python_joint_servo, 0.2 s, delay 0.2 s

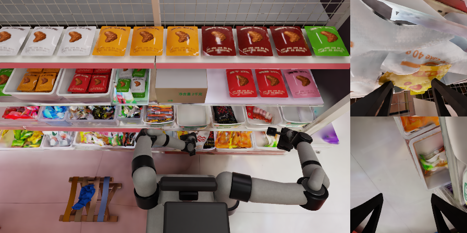R joints -76 94 -86 -90 11 5 -56, 301 -535 540, 11 -4 -99, 91 -39 12, 69. L joints -59 4 -109 -80 -54 31 -69, 412 -7 319, 49 30 -82, -35 93 14, 55. Camera -106 33 1592, 47 2 -88, 2 -100 -1
right.servo_j([-1.321, 1.638, -1.500, -1.565, 0.200, 0.092, -0.970])
right.gripper.move(0.069)
left.servo_j([-1.024, 0.062, -1.900, -1.404, -0.941, 0.544, -1.200])
left.gripper.move(0.055)

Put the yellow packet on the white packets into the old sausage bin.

right.gripper.move(0.070)
left.servo_j([-1.048, 0.075, -1.900, -1.443, -0.936, 0.549, -1.214])
left.gripper.move(0.015)
